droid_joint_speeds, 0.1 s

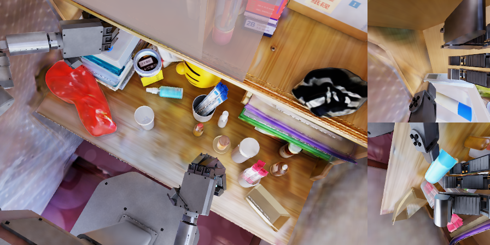R joints -134 113 -137 98 18 29 79, 359 -165 85, 35 -35 -87, -89 17 -43, 25, tips -59 -74 130, -71 -119 138, -36 -111 119, -6 -90 64. L joints -36 117 -80 119 32 -73 50, 573 357 277, 50 72 -49, 83 -56 3, 41, tips -57 84 127, -62 130 122, -40 156 128, -11 105 33. Camera 247 -128 1093, 23 12 -97, 47 -88 0

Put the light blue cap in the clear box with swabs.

[-0.49, -0.15, -0.21, 0.34, -0.32, 0.79, 0.42, 0.81, 0.000, 0.000, 0.000, 0.000, 0.000, 0.000, 0.000, 0.000, 0.000, 0.000, 0.000, 0.000, 0.00, 0.00, 0.00, 0.00, 0.00, 0.00, 0.00, 0.66, 0.000, 0.000, 0.000, 0.000, 0.000, 0.000, 0.000, 0.000, 0.000, 0.000, 0.000, 0.000]
